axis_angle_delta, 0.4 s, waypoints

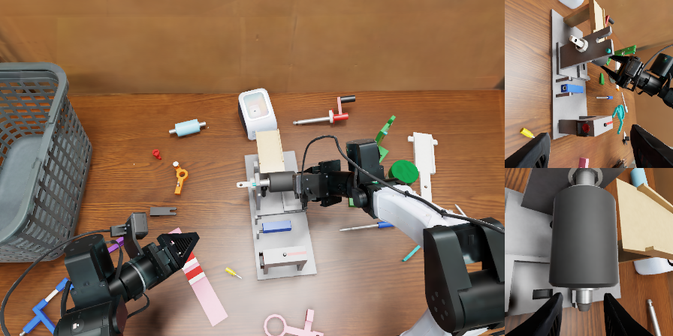R 406 -86 92, 42 65 -64, 82 3 58, 32. L 219 169 203, 62 -64 -45, 4 -54 84, 60. Camera 20 36 866, 48 0 -88, -2 -100 -1

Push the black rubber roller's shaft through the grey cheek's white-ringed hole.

right position: 0.1 0.0 0.1; rotation: 0.00 0.96 -0.28 0.1; gripper: 3.2
left position: 0.0 0.0 0.0; rotation: -0.25 0.91 -0.33 0.1; gripper: 5.9
